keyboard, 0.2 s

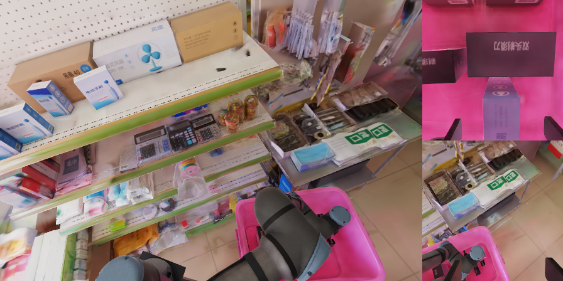R 439 326 177, 16 87 47, 95 -2 -30, 88. L 383 1236 267, 0 100 0, -10 0 100, 87. Camera 468, -12 79 60, 99 16 0

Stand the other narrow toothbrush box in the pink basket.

L> d6 r54 w10 x1
